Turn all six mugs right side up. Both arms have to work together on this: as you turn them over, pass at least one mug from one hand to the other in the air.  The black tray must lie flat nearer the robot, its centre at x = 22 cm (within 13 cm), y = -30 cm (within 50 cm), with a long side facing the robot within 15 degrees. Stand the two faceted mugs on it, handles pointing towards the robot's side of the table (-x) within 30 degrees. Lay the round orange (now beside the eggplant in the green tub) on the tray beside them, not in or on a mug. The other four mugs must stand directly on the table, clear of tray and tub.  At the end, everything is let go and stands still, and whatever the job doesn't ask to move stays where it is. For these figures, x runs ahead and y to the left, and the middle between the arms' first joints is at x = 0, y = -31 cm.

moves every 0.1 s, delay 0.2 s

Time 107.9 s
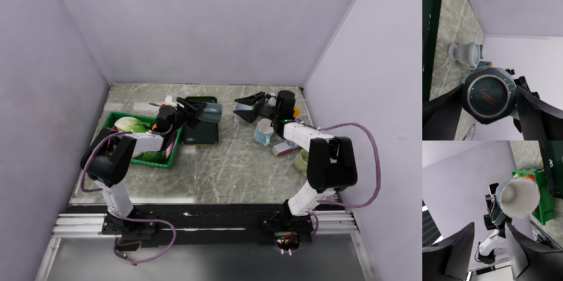C559 R526657388420519557499595468050 L494670393559514579512401509077

R493488506506504500500 L500465490508499489490
R496490506505504500500 L500465491508500490490
R499491507505504500500 L500466491508500491490
R501491507505504500500 L501466491509500492490
R502491507505504499500 L501467492509500493490
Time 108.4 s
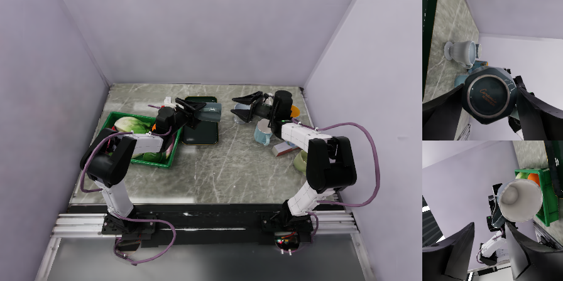C559 R524656387420518557498595468050 L494669392559512580507401509077

R501491507505504499500 L501467492509500493490
R501492507505504499500 L502469493508500494490
R501491506505503499500 L502476495507500495490
R501491504505502500500 L501488498504500497490
R501492502504501500500
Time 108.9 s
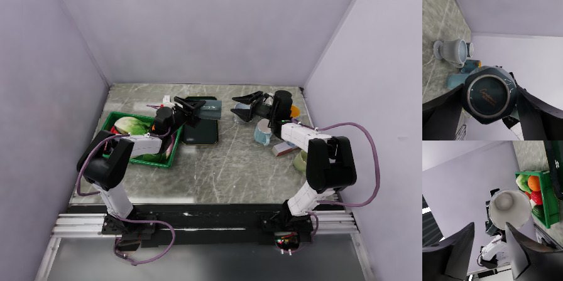C559 R524656389421517559498595469050 L494659390560502580501400501077

R500493501504500500500 L499507502
R500494500 L499509502
R500495500 L499508502
R500496500 L499508502
R500497500 L499508502
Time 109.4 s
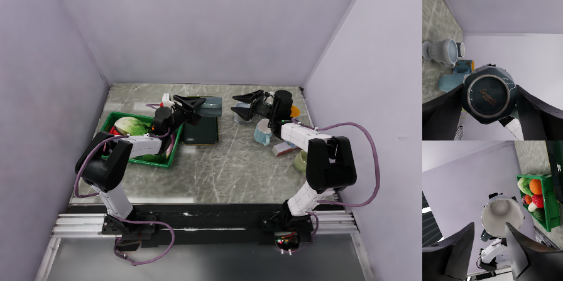C559 R524655389422516560497596472050 L494658390560500580500400500077

R500497500 L499507502
R500497500 L500508502
R500497500 L500507501
L500507501
L500507501
L500507501
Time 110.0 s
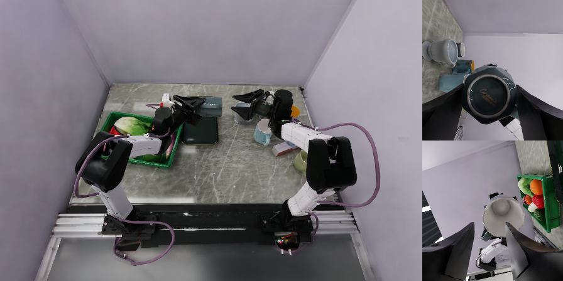C559 R524654389422515561498596473050 L494658390560500580500400500077

L501506501
L500504500
hold
hold
hold
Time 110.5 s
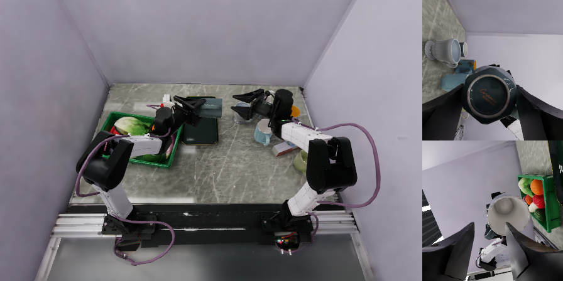C559 R524654389422515561498596473050 L494660390560502580501400502077

hold
R496501501
R492500503
R481499504
R472499506
R467504507497501500500
R467510509495502500500
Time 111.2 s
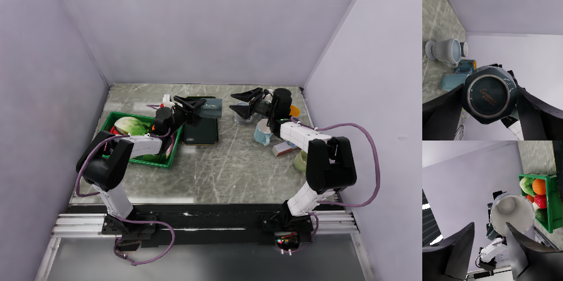C559 R520651389421513560498597477050 L494660390560502580501400502077

R472516511493503500500
R476519511493503500500
R484518510493504500500
R489517509494503500500
R495515508494503500500
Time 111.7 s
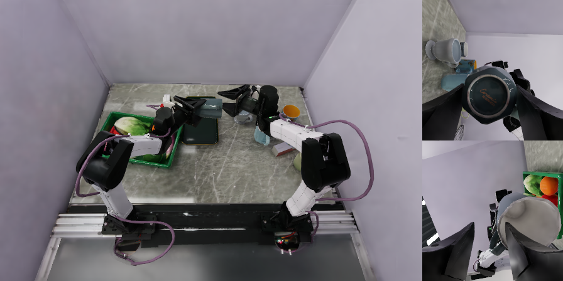C559 R508650390420512559499597478050 L494660390560502580501400502077

R498514508494502500500
R498515507494502500500
R498515506494502500500
R498517506494501500500
R498517505494501500500
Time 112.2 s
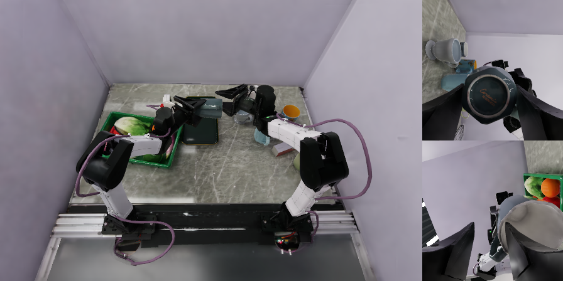C559 R507649390421512560498598478050 L494660390560502580501400502077

R498515504494501500500
R499509502496501500500
R500503500498500500460
R500501499499500500460
R500501499500500500462
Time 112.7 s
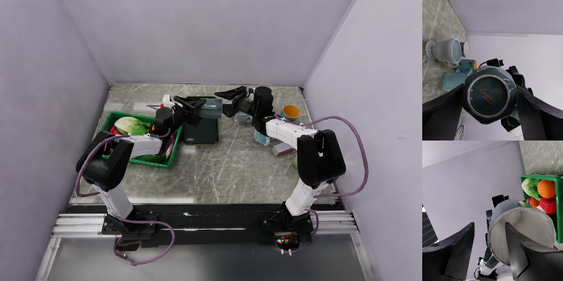C559 R506653392422515561498596473038 L494660390560502580501400502077

R501500500500500500489
R501499500501500500492
R501499500501500500492
R501499500501500500492
L500500500500500500514
L500500500500500500511
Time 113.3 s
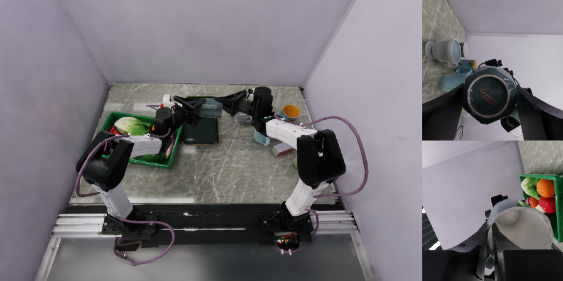C559 R506654392422516560498596472009 L494660390560502580501400502077

L500500500500500500511
R500498499
R500497499 L500503500
R500497499 L500502500
R500497499 L500502500
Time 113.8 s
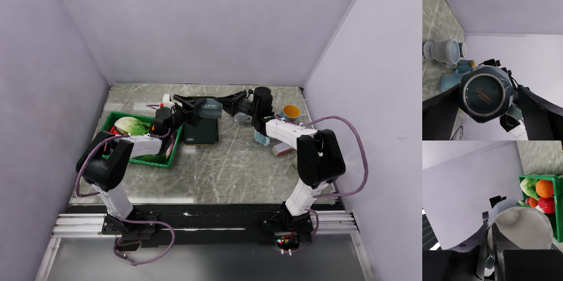C559 R506654392422517561498596471009 L494660390560501580500400501088

R503497499 L497502501
R506497499 L494502501
R513497498 L486503501
R520497496 L478503501499501501500
R527498493503497497492 L478505500500503506500
R532496490504496494492 L483505499501505509500
R530493484507492488492 L497509495502509516500
R525491476509488484492 L508516491502513521500
R521490471510485482492 L514523491501515525500
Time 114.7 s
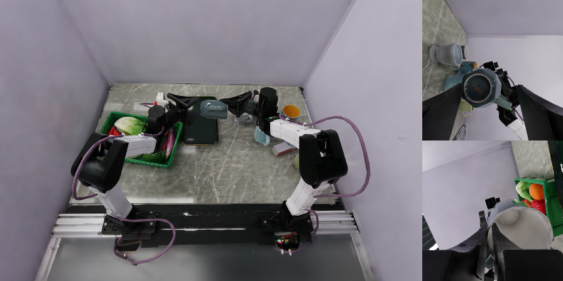C559 R515658393424521561504596472009 L488658390561501579504400498088

R519489471510483481492 L515523493502516527500
R520486473511483481492 L515522492502516528500
R521485473511483480492 L515522491502516528500
R522487471511483480492 L515523489501516528500
R522488469510482480492 L516525487501517529500
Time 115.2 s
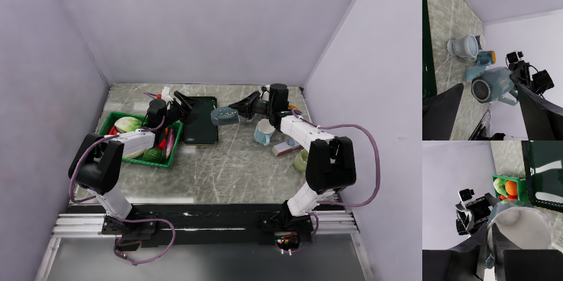C559 R523660387423535554531594483009 L492663389570516570531405491088

R522490468509482480492 L517526485501517529500
R522491467509482481492 L516527484501517529500
R522491466508482481492 L514530485500517529500
R522491466508483481492 L513533486499517529500
R523490468509484481492 L512536487498516530500
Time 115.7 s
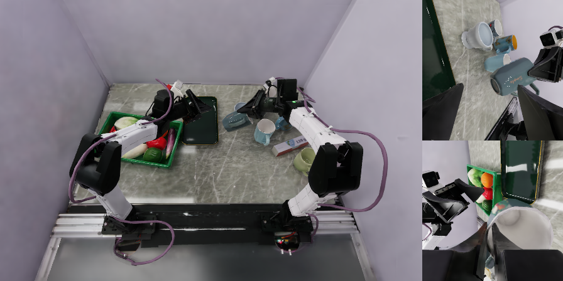C559 R532661381427550546556583500009 L497665385574533559554419477088

R525491469509485480492 L512542487497515531500
R526492469509486479492 L510547486496515532500
R527492470509486479492 L508547486496514532500
R527492470508486479492 L507544487497514532500
R527492471508487479492 L506542487497514532500
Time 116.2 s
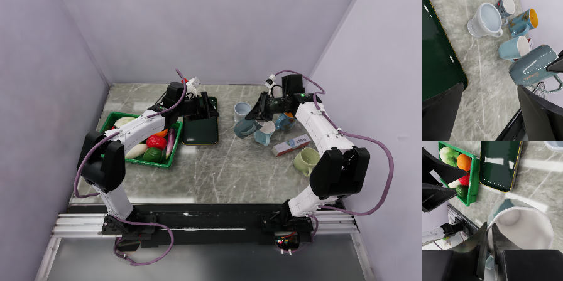C559 R540661373435565539575563521009 L504669382570552548571441461088

R528492471508487479492 L505541486498514532500
R528493471508487479492 L504541485497514532500
R528493471508487479492 L502542485497514533500
R528493472508487478492 L502541485497514533500
R528493473509487478492 L501540485498514533500
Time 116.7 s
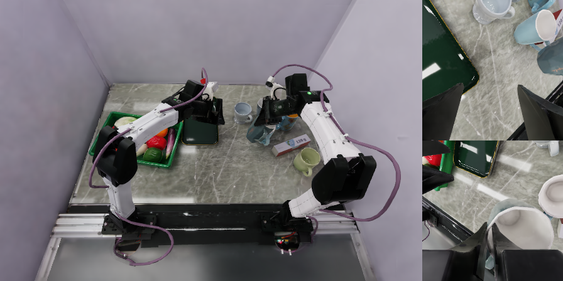C559 R548662367446575538583542536009 L509674380560568542577464448088

R526494474508488479492 L499539484497513531500
R521495477505490484492 L495535486496510526500
R517499478503491486492 L493534488496508523500
R515502479501492488492 L492532490496507521500
R513504479500493489492 L494530492496506519500
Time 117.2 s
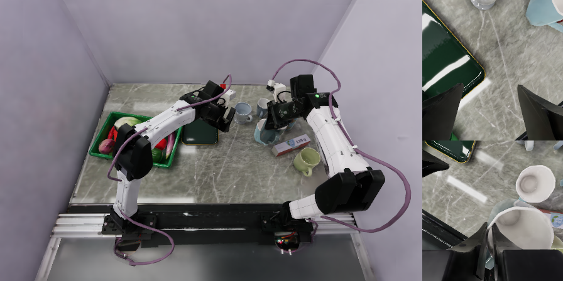C559 R557660363459581542585516551009 L513680377546581538575487436088

R512504478500494490492 L497529491496506517500
R510503480499495492492 L496528491495505514500
R509502481499496493492 L495528491495504513500
R508502482498496493492 L495528493495503511500
R507503482498496494492 L496527494495503510500
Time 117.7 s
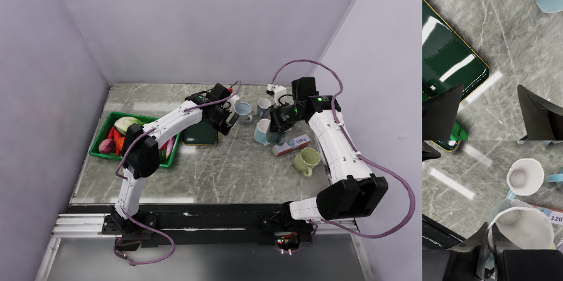C559 R560660361466583543583506555009 L513684377539585537573496432088

R505503483498496495492 L497525493495503509500
R503503484497497496492 L497523493495502508500
R502502485497497497492 L497520493495502508500
R501502486497498498492 L497519493495502507500
R501501486497498499492 L497519493495502507500
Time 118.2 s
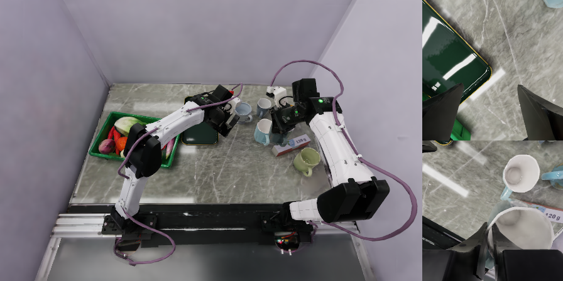C559 R562661360468584544583502556009 L513685377537585537573498431088

R501501487497499499492 L496520492495502507500
R500501491 L496519493495501507500
R500502495 L496513494496501505500
R500502498 L498505497498500502500
L499498500
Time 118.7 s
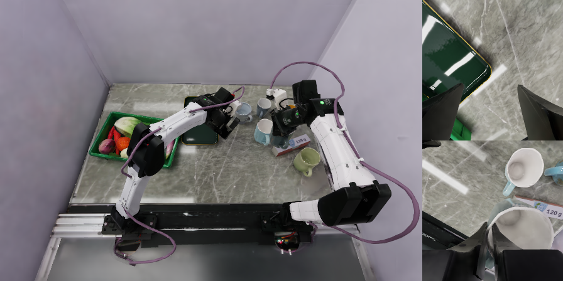C559 R562661356468585541582503558009 L512691375532589532572499430088

L500496501
L500496501
L500496502
L500496501
L501496501
L500496501
L500496501
L500496501
L501496501
L500497501
L501497501
L500497501
L501497500
L500497500
L500498500
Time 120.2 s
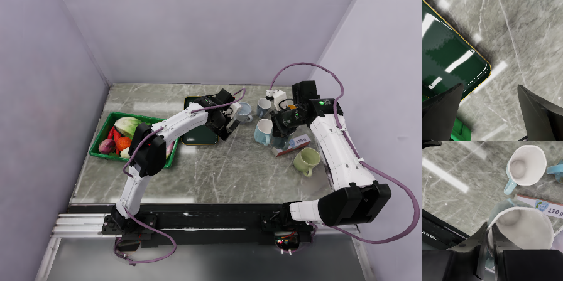C559 R562661356468586541582503558009 L512691375532589532571499430088

hold
hold
hold
hold
hold
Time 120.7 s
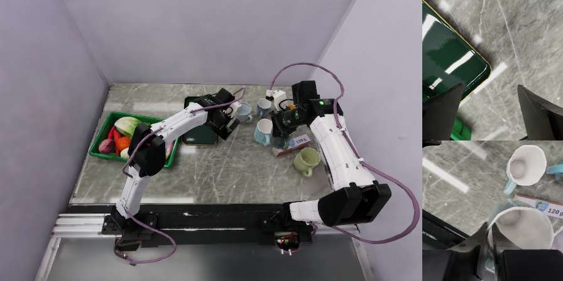C559 R562661356468586541582503558009 L512690375533589532571499430088

L499505499500500501460
L499510499500500501460
L499520499500501501460
L499528501500501500482
L500533502501501500487
L501535504
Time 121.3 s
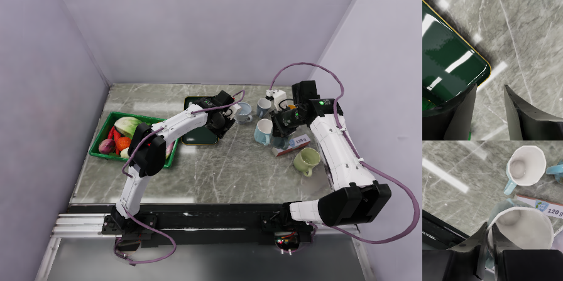C559 R562661356468586541582503558009 L512695374531590531571499430036

L503532505
L504532506
L504530506
L504530505
L502527504
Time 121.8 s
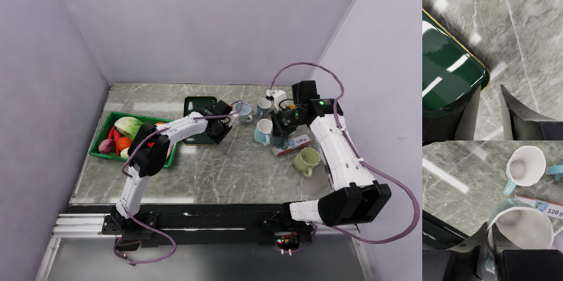C559 R562661356468586541582503558009 L512706374533589532571499430033

L501526502
L500524501498502502500
L499523500497502503500
L498523499497502503500
L497523499497501504500
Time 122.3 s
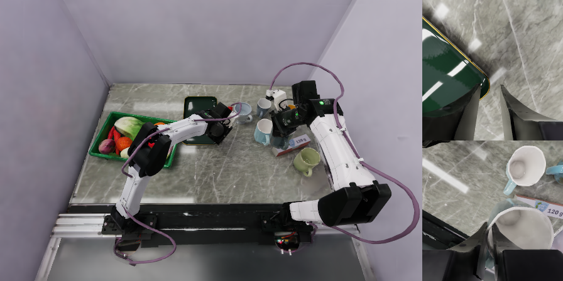C559 R562661356468586541582503558009 L513707375535587535571499430033

L497523499497501504500
L497522499497501504500
L497515499498501503500
L499504501
L500496502501500499467
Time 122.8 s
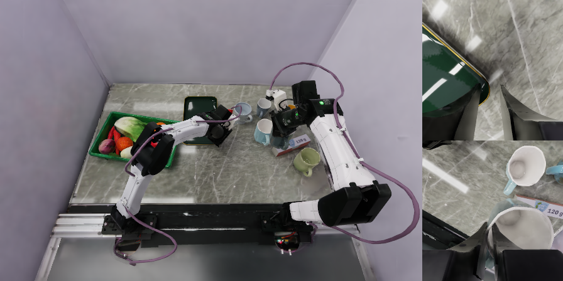C559 R562661356468586541582503558009 L512714374532590531570500429033

L501494502501500499467
L501495502501500499480
L501495500500499499494
L502495500500499498494
L502495500500499498494
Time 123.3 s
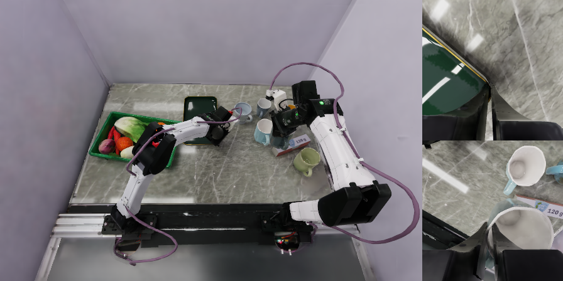C559 R562661356468586541582503558009 L511714374531589532570501428007

L502493498
L503491495
L507488482
L510485468
L513485456
L517485447
L519487451
L519491452499498497495
L517494453499498497495
L515495456499497498495
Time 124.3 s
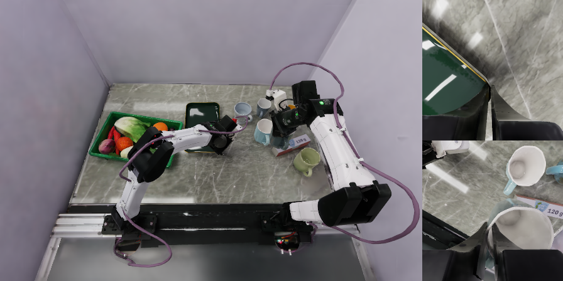C559 R562661356468586541582503558009 L515711360531589533569503428006

L512495452498500498495
L510494449498503497495
L506495454498504497495
L499494453498510497495
L495495453498515496495
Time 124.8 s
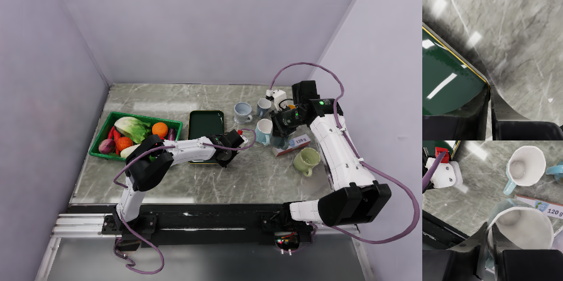C559 R562661356468586541582503558009 L518711344530590532566504425006

L495495462498514496495
L492495461497519496495
L492495460497524496495
L486498456497529496495
L485497453496533496495
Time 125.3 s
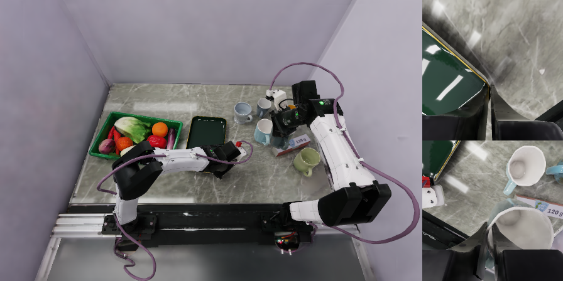C559 R562661356468586541582503558009 L512711334534590529556505418005

L487496456496535495495
L487497458496537495495
L486498462495538496495
L484500464495538496496
L482500469495538497495
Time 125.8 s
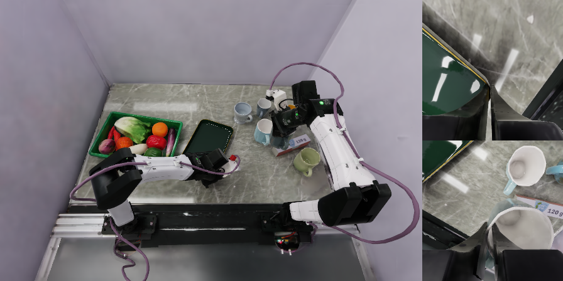C559 R562661356468586541582503558009 L502710323540590516527505404005

L478502472495537498495
L476502477495536499495
L473503480495536500496
L472503483495537500496
L472503484494537501496
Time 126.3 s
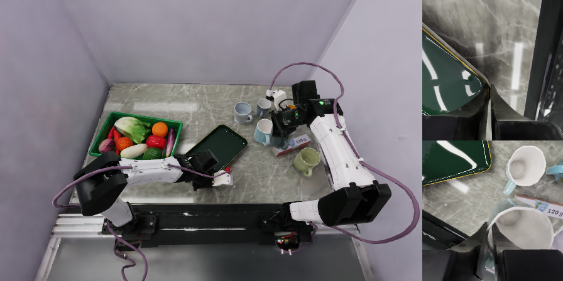C559 R562661356468586541582503558009 L496709319545589500491504400005

L473503486494538501496
L474504488494538501496
L478504490493538501496
L482504493493535501496
L488505491493529501496
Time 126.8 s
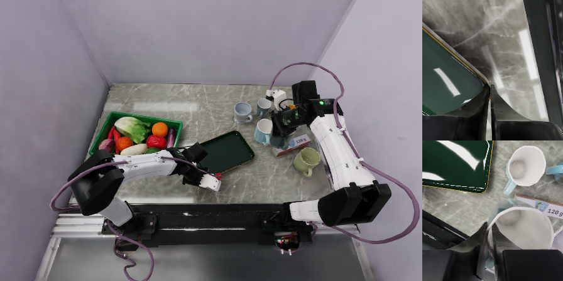C559 R562661356468586541582503558009 L486709322541590485457505410005

L489506490492525501496
L490506488492522502496
L490506489491519502496
L489507489491517503496
L489507487491515503496
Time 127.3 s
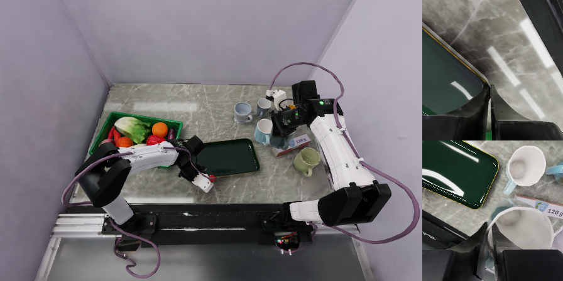C559 R562661356468586541582503558009 L485711327536590476434507425005

L489507486491514504496
L488507486491514504496
L489506484490511504526
L488505482490508504526
L489504480490505504522
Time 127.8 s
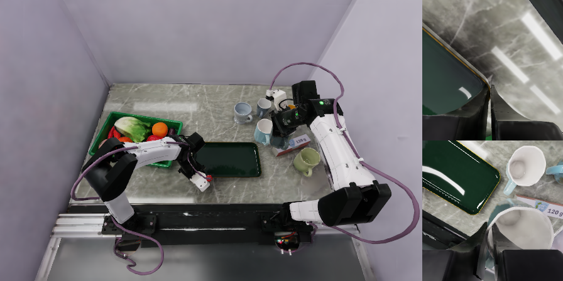C559 R562661356468586541582503558009 L484712329534590473426508433007

L492503484492503504500
L493503486492503503500
L494503486492502503500
L494503488493502503500
L496501491495501502500
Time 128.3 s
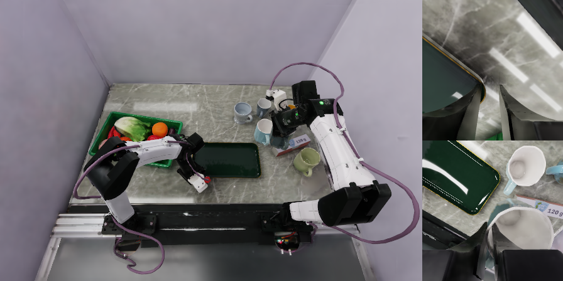C559 R562661356468586541582503558009 L482712327531589467423503436030

L495501492496500502500
L495501494497500502500
L496502496
L497502498
L498502499
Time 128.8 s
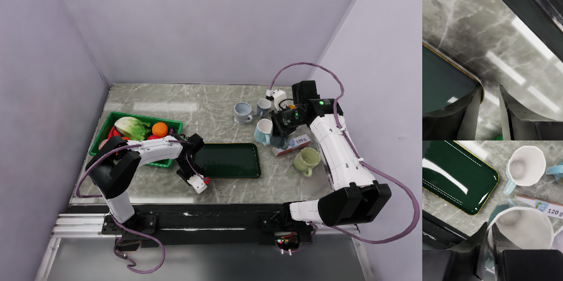C559 R562661356468586541582503558009 L482712325530588464422500437030

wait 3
R499501500 L499496500
R498502499 L499490500
R494504498 L496480504500496501500
R491507496 L495471508501493501500
R488509495 L491468518502485500540
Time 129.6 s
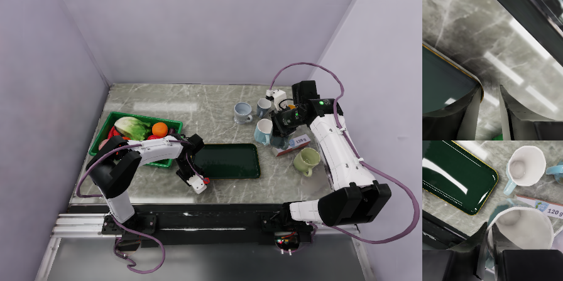C559 R561661356468586541582503558009 L481712324528588462422497437030

R488512493 L488468526504479499540
R489511491 L486471531505475498540
R489509492 L487473534505473499520
R489507492 L488474535505473499515
R490507492 L488474536505473499506
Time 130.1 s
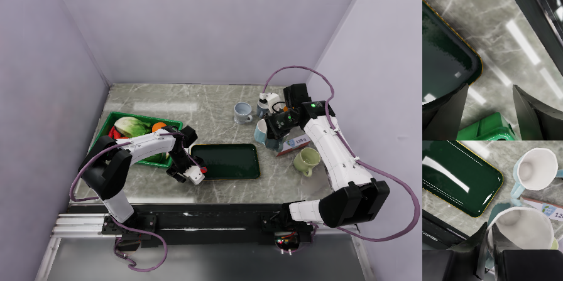C559 R556665355468586539581504559009 L474705330533588467439493421082

R490508492 L487474537506472499500
R490509492 L486473537507472499500
R490508492 L486473538507472499500
R490508493 L486473539508472500500
R490508493 L486473541508471500500
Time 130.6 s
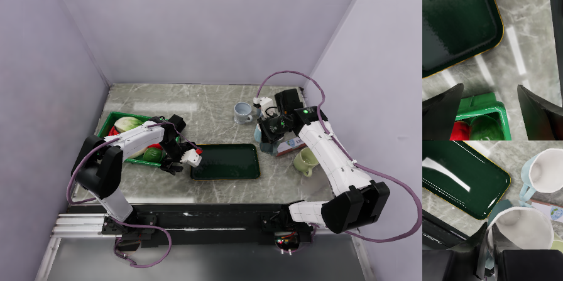C559 R551668353468586539581503559009 L468701339541588477468491406087

R490508493 L485473541509471501500
R490509493 L484472542509471501500
R491509493 L484472544510471501500
R491508493 L483472545510471501500
R491508493 L483473545510471501500
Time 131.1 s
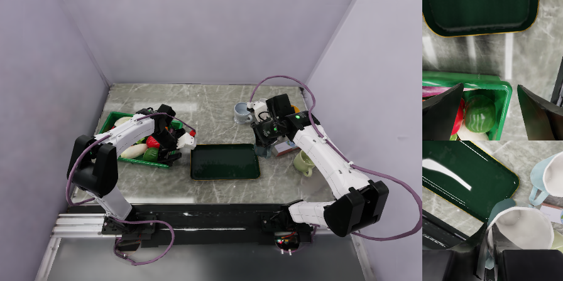C559 R546671350467586539580504559009 L461696349543590491502489401087

R490508494 L483474544509470501500
R491508494 L482475544509470502500
R491509494 L482476545508470502500
R491508494 L481478546508470502500
R491509494 L480480546507470502500
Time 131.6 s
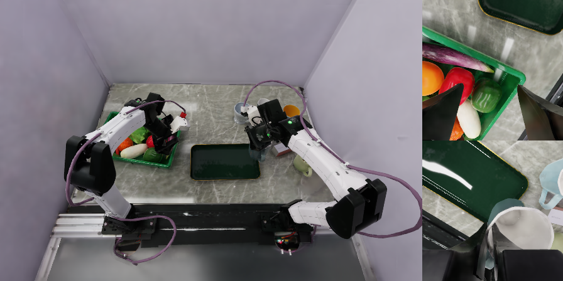C559 R541674348467586539580504559009 L455689359541591507535491407087

R491508494 L479481544507470503500
R492509494 L479480544507470503500
R493509494 L479479543507469503500
R496511496 L478479543507469503500
R498512497 L477479542507469503500
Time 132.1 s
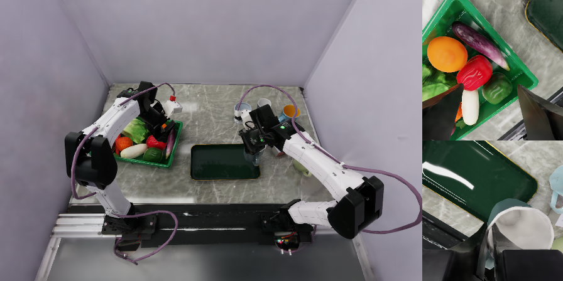C559 R536677346467586539580504560009 L448684371534592520564493423087

R501513499 L477481541507470504500
R502513499 L478484540507471504500
R503509500 L484487532507478503500
R503508500 L488496527507484503500
R503507500 L491501523507489502500
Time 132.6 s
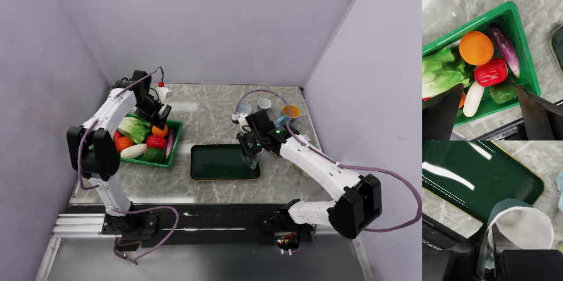C559 R535681345468586539581504559009 L442681381524593529585495447087

R503508499 L493504524508491502500
R504508498 L494504526509493502500
R503507498 L494503527510494502500
R503506499 L495503525510495502500
R503505499 L496504524509496502500
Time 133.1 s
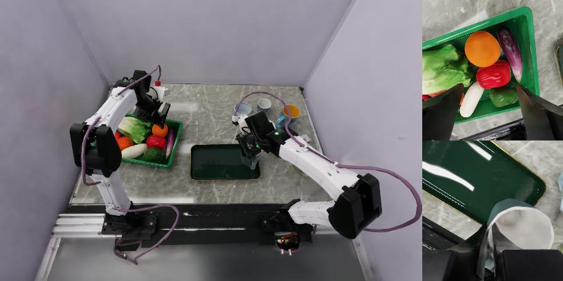C559 R535683346467586540581504559009 L441684383521594529589494454087

R504505498 L496505523509496502500
R504506498 L496507522509497502500
R504506497 L496505520509497502500
R504505498 L496501519509497503500
R504504498 L496498519509497503500
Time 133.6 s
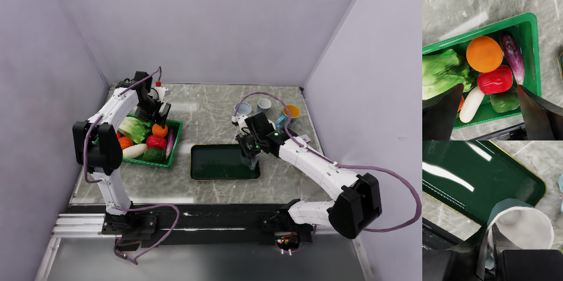C559 R535684346467586540581504559009 L441687385521593529589494455087

R504503498 L496497519509497502500
R504504498 L496497519509497502500
R504503498 L496497519509497502500
R502500499 L497497517508497502500
R500498500 L498497514507498501500
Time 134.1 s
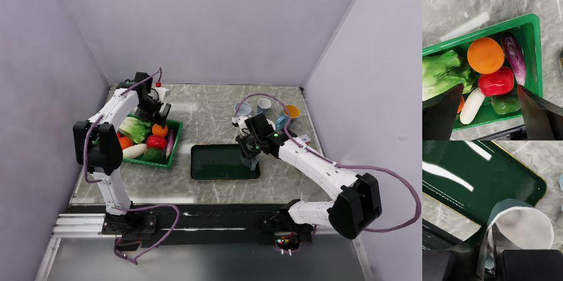C559 R536685345468586540581503558009 L440687386519593531589496455087

R500497501 L499497510505499501500
L500498506503500500500
L500498503
hold
hold
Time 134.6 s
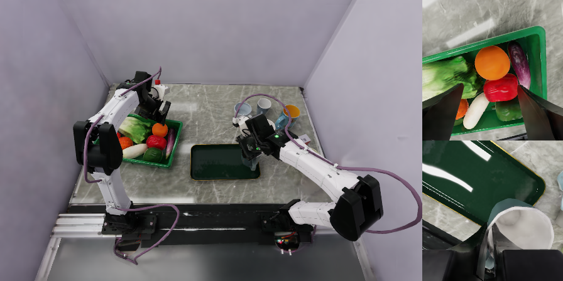C559 R536685345468585541582502558009 L440687390517591537590500457087

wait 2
R499500502 L501502499
R498500505 L501506500
R496499513 L502515500
R493498520 L503524501
R492500524 L503530501
R492500526 L504531503
R494505521 L504530504
